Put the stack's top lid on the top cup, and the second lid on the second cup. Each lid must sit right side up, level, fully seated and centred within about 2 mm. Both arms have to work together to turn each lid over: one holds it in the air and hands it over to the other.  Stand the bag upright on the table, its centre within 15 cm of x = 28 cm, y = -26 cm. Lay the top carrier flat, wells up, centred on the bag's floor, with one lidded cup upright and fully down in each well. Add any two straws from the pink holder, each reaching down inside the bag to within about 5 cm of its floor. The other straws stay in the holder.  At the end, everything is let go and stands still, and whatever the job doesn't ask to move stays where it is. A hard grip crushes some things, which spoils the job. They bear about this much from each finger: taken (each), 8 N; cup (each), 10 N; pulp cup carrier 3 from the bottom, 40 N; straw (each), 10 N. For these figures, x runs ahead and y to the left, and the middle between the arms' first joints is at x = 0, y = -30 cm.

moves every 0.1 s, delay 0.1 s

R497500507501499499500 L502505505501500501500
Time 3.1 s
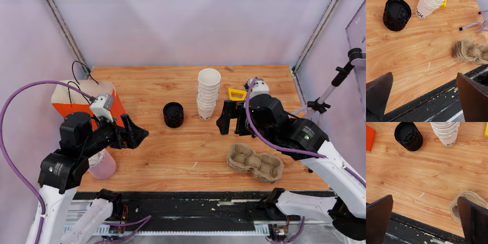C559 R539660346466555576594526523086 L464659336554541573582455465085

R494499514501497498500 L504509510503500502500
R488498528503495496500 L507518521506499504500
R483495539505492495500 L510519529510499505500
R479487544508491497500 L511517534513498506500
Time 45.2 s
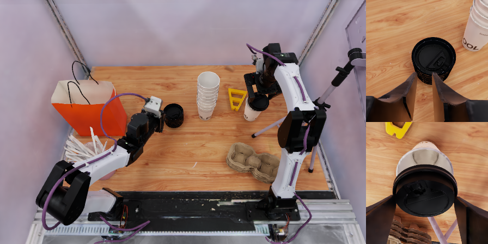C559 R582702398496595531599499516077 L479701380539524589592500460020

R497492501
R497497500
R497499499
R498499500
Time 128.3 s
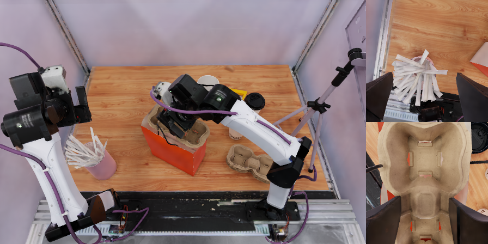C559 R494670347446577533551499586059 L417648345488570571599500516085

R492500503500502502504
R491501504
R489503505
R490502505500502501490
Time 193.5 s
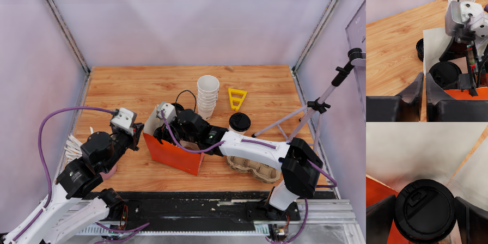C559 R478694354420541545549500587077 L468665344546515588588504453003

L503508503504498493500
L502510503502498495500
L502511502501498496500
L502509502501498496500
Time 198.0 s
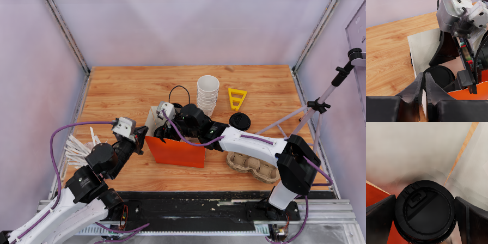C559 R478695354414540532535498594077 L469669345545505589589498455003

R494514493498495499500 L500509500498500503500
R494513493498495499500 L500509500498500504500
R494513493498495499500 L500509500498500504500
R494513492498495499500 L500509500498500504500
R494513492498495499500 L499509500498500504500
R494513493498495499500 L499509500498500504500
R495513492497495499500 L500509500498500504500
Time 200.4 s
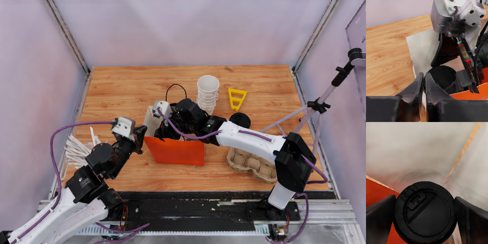C559 R478695354417550526529499596077 L468669345543505590590498457003

R525511495495503485500 L502509499498502504500
R526511495495503485500 L502509498498502504500
R527511496495503485500 L501509499498501504500
R526511497496504487500 L500509499497501504500
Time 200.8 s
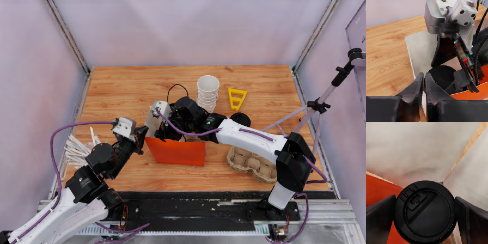C559 R479695353420555523528499596077 L469669345545505589589498455003

R524511497496504488500 L499509500497500504500
R523511497496504490500 L499509500497500504500
R523511498496504490500 L499509500498500504500
R522511498497504490500 L499509500498500504500
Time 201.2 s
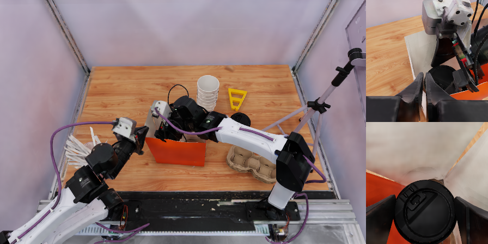C559 R480695353421556523527499596077 L469669345546505589589498454003

R522511498497504490500 L499509500498500504500
R521510498497504490500 L499509500497500504500
R520510497496504491500 L498509500497499504500
R519510497497503492500 L498509500498499504500
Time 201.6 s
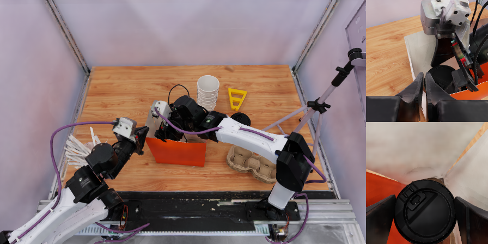C559 R480696352422558523528499596077 L470669345547505588588498453003

R517510497497503493500 L497509500498498504500
R515509498498503494500 L496509501498498504500
R511509498498502495500 L495510501497498504500
R507509498498501496500 L495510502497498504500
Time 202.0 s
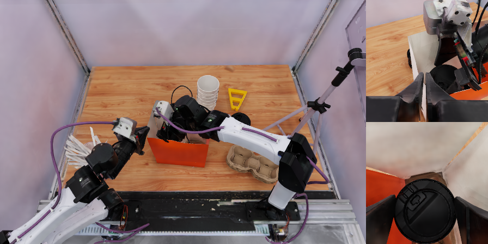C559 R483696352424561524530499596077 L470669344547505588588497453003

R505508499498500497500 L496509501498498504500
R504508499 L496509501498498504500
R504508499 L496509501498498504500
R504508499 L496509501498498504500
R504508499 L496509501498498504500
R504508499 L496509501498498504500
R504508499 L496509501498498504500
R504508499 L496509501498498504500
R504508499 L496509501498498504500
R504508499 L496509501498498504500
R504503499498500498500 L496509501498498504500
R504498499499500499500 L496509501498498504500
R503491500 L496509501498498504500
R503483500499499500500 L496509501498498504500
R498476501500497502500 L496509501498498504500
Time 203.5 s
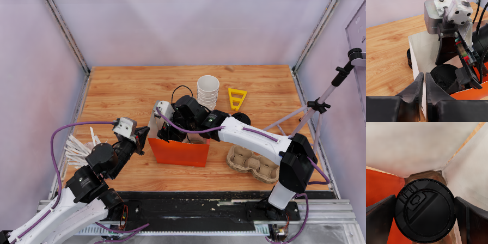C559 R485696352426563524530499595077 L470669344548505588588497453003

R492469502500494505500 L495510501498498505500
R482466501501490508500 L495509501498498505500
R468463500504485512500 L495509501498498504500
R459467499505484514500 L496509501498498504500
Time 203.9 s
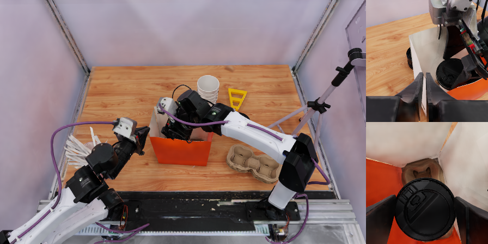C559 R490692353430568522530500595076 L470669344547505588588497453003

R458476499504484514500 L496509501498498504500
R461482499503486513500 L496509501498498504500
R464481499504488513500 L496509501498498504500
R466478501504490514500 L496509501498498504500
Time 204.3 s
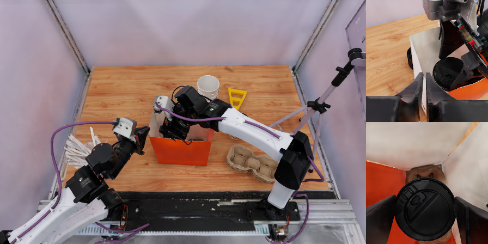C559 R487691352428568516523501597076 L470669344547505588588497453003

R468477501505492514500 L496509501498499504500
R468477502505492514500 L496509501498499504500
R468477502505493514500 L497509501498499504500
R468477502505493514500 L497509501498499504500
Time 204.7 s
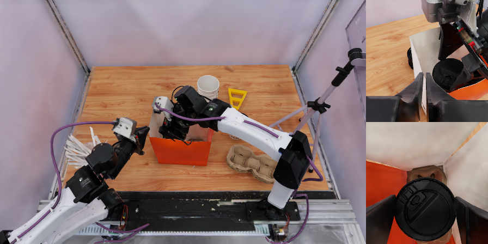C559 R486691352427567515521501598076 L470669344547505588588497453003

R470478503505494513500 L497509501498499504500
R475479505505495512500 L497509501498499504500
R479481505505497511500 L497509501498499504500
R484485504505498508500 L497509501498499504500
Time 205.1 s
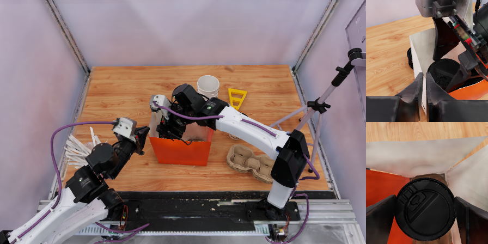C559 R482689352423563512517502598076 L470669344547505588588497453003

R488489504504499506500 L497509501498499504500
R492492503503500504500 L497509501498499504500
R495495503502500503500 L497509501498499504500
R498498503 L497509501498499504500
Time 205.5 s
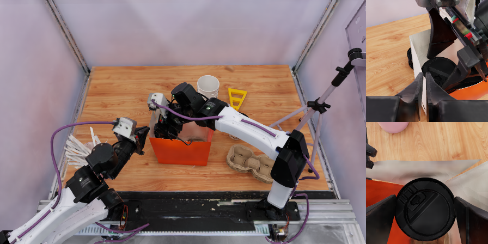C559 R479686353420559512515500599076 L470669345547505588588497453003

R499498502 L497509500498499504500
R500499502 L497509500498499504500
L498509500498499504500
L498509500498500504500
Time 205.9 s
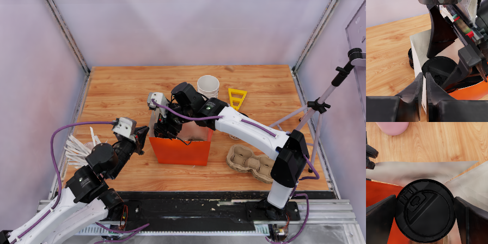C559 R479686353419557513515500599076 L470669345546505589589497454003

L498509500498500504500
R502502500 L499509500498500504500
R502502500 L499509499498500504500
R502502500 L499509499498500504500
R502502500 L499509499498500504500
R502502500 L498509500498500504500
R503507498 L498509500498500504500
R504512497500499499500 L498509500498500504500
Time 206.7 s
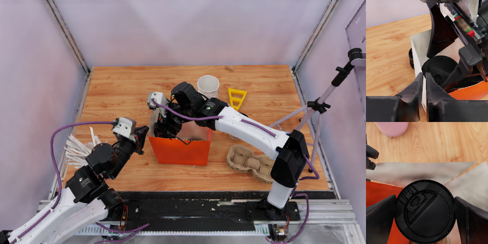C559 R478685353419557513515499599076 L470669345546505589589497455003

R504520496 L499509499498500504500
R505524496500498499500 L499509499498500504500
R505517496 L499509499498500504500
R504512497 L498509500498500504500
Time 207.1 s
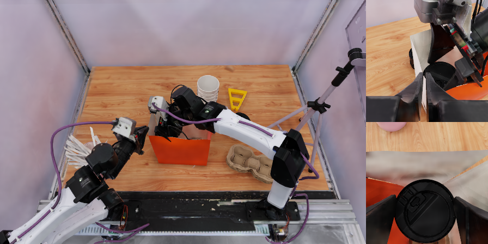C559 R479693353420559512515501599076 L469669345545505589589497455003

R503509498 L498509500498500504500
R504510497 L499510500498500504500
R505509497 L499509499498500504500
R505508497501498500500 L499509499498500504500
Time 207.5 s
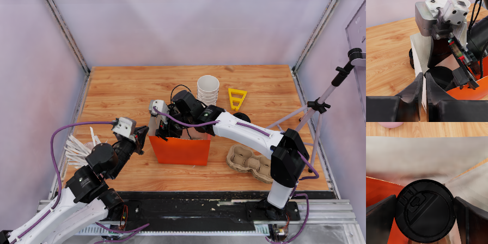C559 R479696353419558511514500599076 L469669345545505589589497455003

R505507497 L499509499498500504500
R505507497 L498509500498500504500
R505508497 L498509500498500504500
R505506497 L498509500498500504500
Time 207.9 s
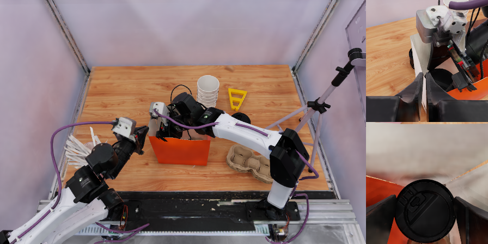C559 R479699352419558511513500599076 L469669345545505589589497455003

R505503497 L499509499498500504500
R505502497 L499509499498500504500
R505502497 L499509499498500504500
R505502497 L498509500498500504500
R505502497 L498509500498500504500
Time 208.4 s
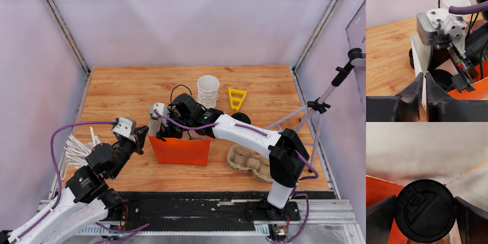C559 R479699352419558511513500599076 L469669345545505589589497455003

R505501497 L499509500498500504500
R504498498 L499509499498501504500
R502495498 L499509499498500504500
R502495498 L499509499498500504500
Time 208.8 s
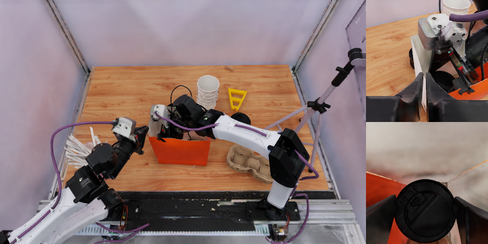C559 R480700352419558510512500599076 L469669345545505589589497455003

R501496499 L499509499498500504500
L498509500498500504500
R501502499 L498509500498500504500
R501502499 L499509500498500504500
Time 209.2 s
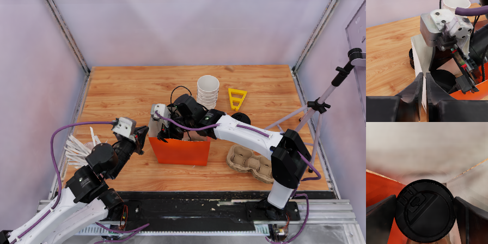C559 R480699352419557511512499599076 L469669345545505589589497455003

R501502499 L499509499498500504500
R501502499 L499509499498500504500
R501502499 L499509499498500504500
R501502499 L498509500498500504500
R501502499 L498509500498500504500
L498509500498500504500
L499509499498500504500
L499509499498500504500
L499509499498500504500
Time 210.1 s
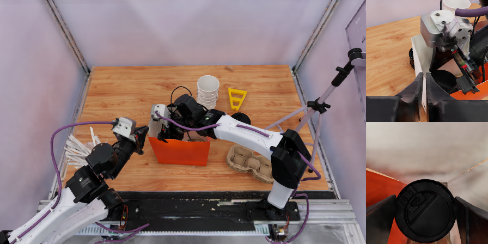C559 R480699351419558510512499599076 L469669345545505589589497455003

R500503501 L498509500498500504500
R500506501 L498509500498500504500
R500511501 L499509500498500504500
R500514501 L499509499498501504500
R499511502 L499509499498500504500
R497508504 L499509499498501504500
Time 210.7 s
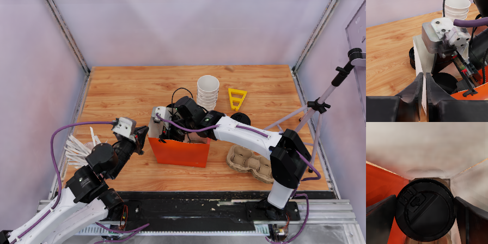C559 R481703350420560509512501599076 L469669345545505589589497455003

R496506506502500502500 L499509499498501504500
R496507506 L499509499498500504500
R496507506 L500509499498501504500
R496509506 L499509499498501504500
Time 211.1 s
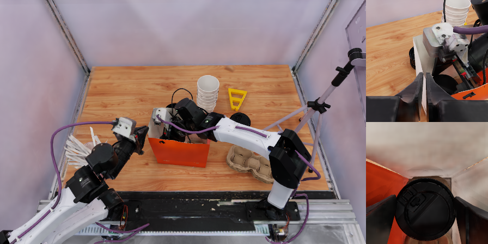C559 R481704350420560509512501599076 L469669345545505589589497455003

R496510506502500501500 L499509500498500504500
R497509506 L500509499498501504500
R497509506 L500509499498501504500
R498509505 L499509499498501504500
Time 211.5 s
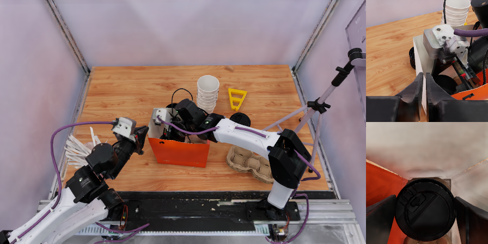C559 R481705350420559509512500599076 L469669345545505589589497455003

R498509505 L500509499498501504500
R498509505 L500509499498501504500
R498509505 L499509499498501504500
R499508505 L500509499498501504500
R499508504 L500509499498501504500
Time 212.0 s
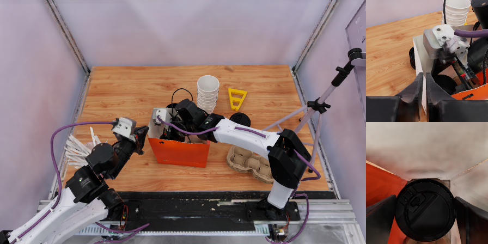C559 R481705351419558510511499599076 L469669345545505589589497455003

R500508503 L500509499498501504500
R502507502 L500509499498501504500
R503507501499501497500 L500509499498501504500
R503507501499501497500 L500509499498501504500
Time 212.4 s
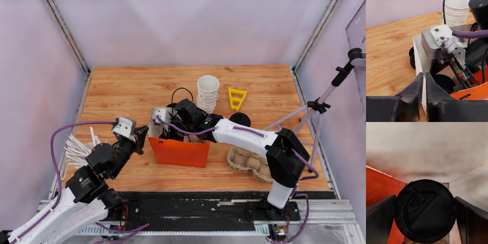C559 R480705351418557510511499599076 L469669345545505589589497455003

R503506501499501497500 L500509499498501504500
R503506501499501497500 L499509499498501504500
R503505501499501497500 L500509499498501504500
R503505501 L500509499498501504500
R503505501 L500509499498501504500
R503505501 L500509499498501504500
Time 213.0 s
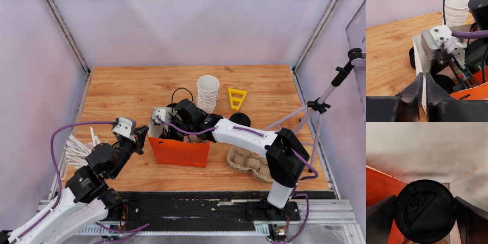C559 R479705351418557509510499599076 L469669345545505589589497455003

R503505500 L500509499498501504500
R504505500 L499509499498501504500
R504505500 L500509499498501504500
R504505500 L500509499498501504500
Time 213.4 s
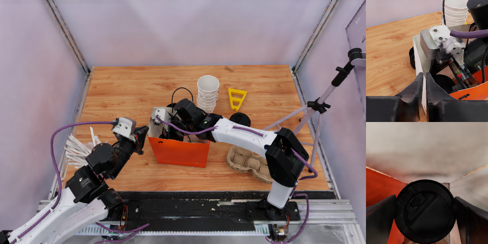C559 R479705351418557509510500599076 L469669345545505589589497455003

R503505500 L500509499498501504500
R503504500 L500509499498501504500
R503504500499501498506 L500509499498501504500
R503504500500501498506 L500509499498501504500
R503504500 L499509499498501504500
R503503500 L499509499498501504500
R502503500 L500509499498501504500
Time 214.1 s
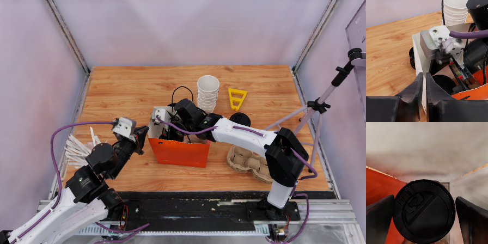C559 R480706351419558509511500599081 L469669345545505589589497455003

R502503500 L500509499498501504500
R503497500 L500509499498501504500
R504492500 L499509499498501504500
R504486500 L499509499498501504500
R504480500 L499509499498501504500
R503481500 L499509499498501504500
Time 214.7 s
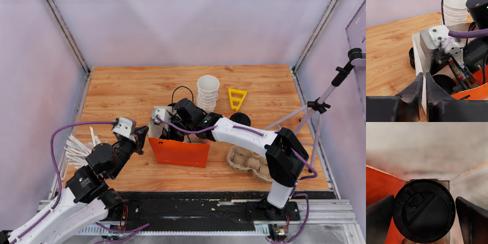C559 R481705351421560509511500599081 L469669345545505589589497455003

R501483499 L499509499498501504500
R499483500501500504500 L499509499498501504500
R499483500501500504500 L499509499498501504500
R498483500501500504500 L499509499498500504500
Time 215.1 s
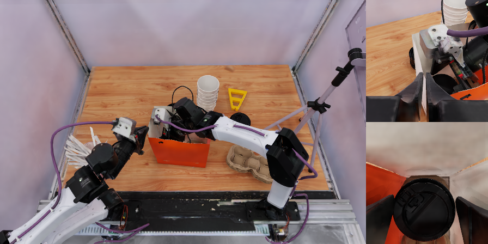C559 R481705351422562509512500599081 L469669345545505589589497455003

R499483500501500504500 L499509499498500504500
R498484500501500504500 L499509499498500504500
R498484500501500504500 L499509500498500504500
R497484500501500504500 L498509500498500504500
R496485500501499505500 L498509500498500504500
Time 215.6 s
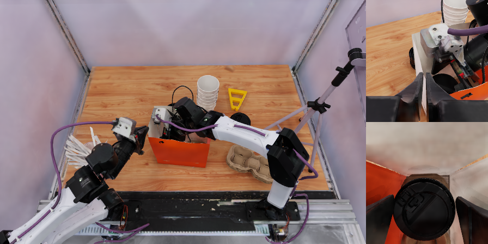C559 R482705351422562509512501599081 L469669345545505589589497455003

R495486500502499505500 L499509499498501504500
R494486500502499505500 L499509499498501504500
R493487500502499505500 L499509499498501504500
R493488500502499505500 L499509499498500504500
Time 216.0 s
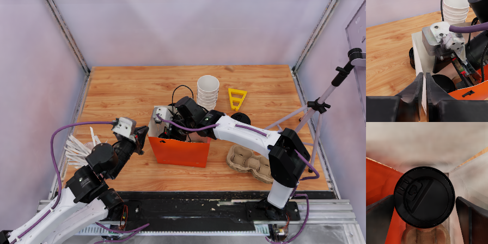C559 R483705351423563510513501599081 L469669345545505589589497455003

R493489500502499505500 L499509499498501504500
R493491500502499504500 L499509499498501504500
R493492500501499504500 L499509499498501504500
R494495500501498503500 L500509499498501504500
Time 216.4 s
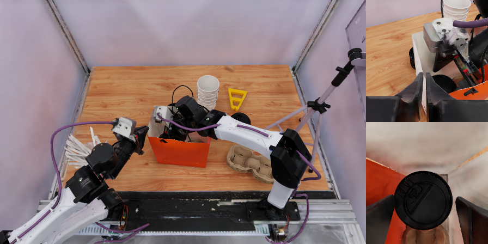C559 R483703352421561511513500599081 L469669345545505589589497455003

R495497500 L500509499498501504500
R496498499 L500509499498501504500
R497499499 L500509499498501504500
L500509499498501504500
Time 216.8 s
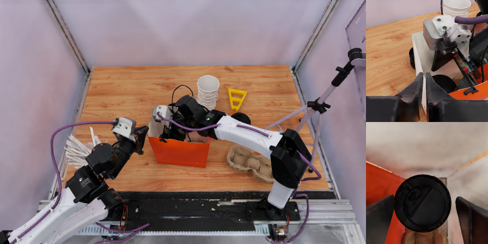C559 R482702352420559511513499599081 L469669345545505589589497455003

L500509499498501504500
L500509499498501504500
R500502500 L500509499498501504500
R500503500 L500509499498501504500
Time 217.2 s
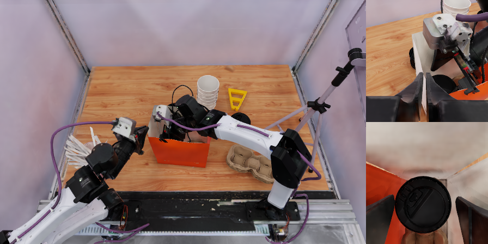C559 R481701352420559510512499599081 L469669345545505589589497455003

R500503500 L500509499498501504500
R500503500500500499460 L500509499498501504500
R501503500500500499460 L500509499498501504500
R501503500499501499467 L500509499498501504500
R501504500499501499493 L500509499498501504500
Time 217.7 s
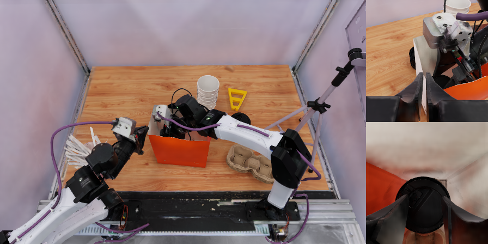C559 R481701352420559510512499599040 L469669345545505589589497455003

R501503500 L500509499498501504500
R501503500 L500509499498501504500
R501503500 L500509499498501504500
R501503500 L500509499498501504500
R501498499497500499500 L500509499498501504500
R501493498495499500500 L500509499498501504500
R501481496490499500500 L500509499498501504500
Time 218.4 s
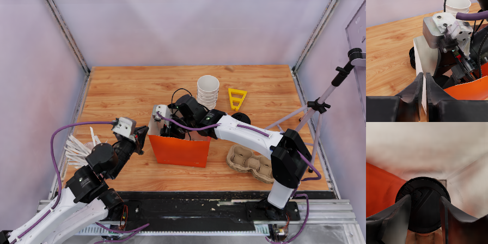C559 R481699352419558510512499599037 L469669345545505589589497455003

R501473492485498500500 L500509499498501504500
R504467492484498499500 L500509499498501504500
R507465492484498498500 L500509499498501504500
R513464492486498496500 L500509499498501504500
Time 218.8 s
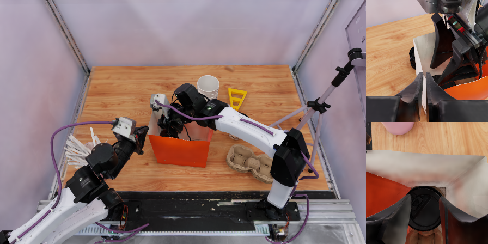C559 R479685353416554506510505599037 L469669345545505589589497455003

R517462495488499495500 L500509499498501504500
R523460497492499493500 L500509499498501504500
R528459498495499493500 L500509499498501504500
R533461495499499492500 L500509499498501504500
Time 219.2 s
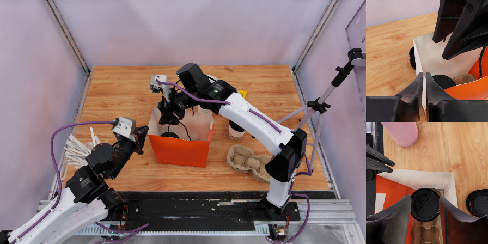C559 R481668356415553505511507599037 L469669345545505589589497455003

R538464492502499492500 L500509499498501504500
R534477491501498492500 L500509499498501504500
R528489492500498491500 L500509499498501504500
R519507495498499491500 L500509499498501504500
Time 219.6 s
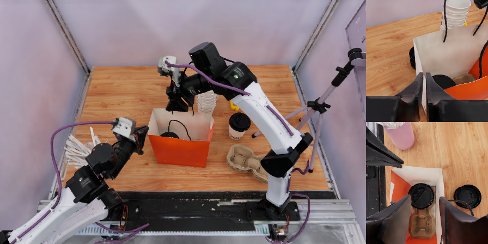C559 R490648356415551510511499599037 L469669345545505589589497455003

R512518496495499491500 L500509499498501504500
R508521496495500492500 L500509499498501504500
R506518498496500493500 L500509499498501504500
R505516500497500494500 L500509499498501504500
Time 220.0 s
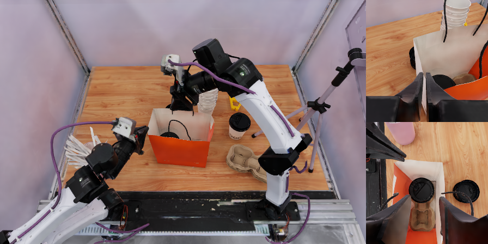C559 R491649355416554509510500600037 L469669345545505589589497455003

R505516500497500495500 L500509499498501504500
R504514501497500496500 L500509499498501504500
R503510501498501497500 L500509499498501504500
R502503501 L500509499498501504500
